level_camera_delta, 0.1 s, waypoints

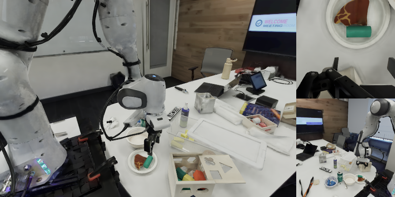R 24 509 485, 0 100 -1, 43 1 90, 80. Camera 636, 0 46 89, 100 0 0

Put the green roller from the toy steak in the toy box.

R480520510501499500499
